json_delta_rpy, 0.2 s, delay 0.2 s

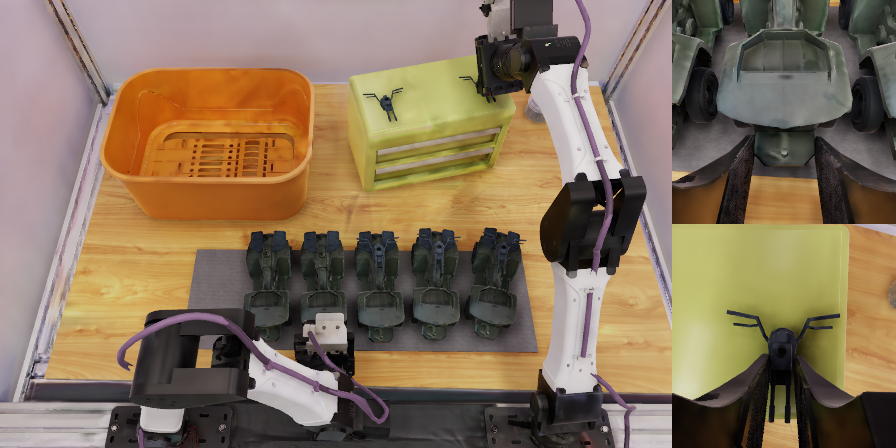R 565 -238 213, 69 17 -70, 23 -97 -1, 16. L 149 55 40, 96 4 -28, 4 -100 0, 42. Camera -183 21 969, 51 2 -86, 1 -100 -1

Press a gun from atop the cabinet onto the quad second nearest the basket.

{"right": {"position": {"x": -15.9, "y": 12.1, "z": 11.2}, "rotation": {"roll": 0.1, "pitch": 0.2, "yaw": -0.8}, "grip": 0.00}, "left": {"position": {"x": -1.1, "y": -0.7, "z": -0.2}, "rotation": {"roll": 0.2, "pitch": 0.0, "yaw": -0.1}, "grip": 0.34}}
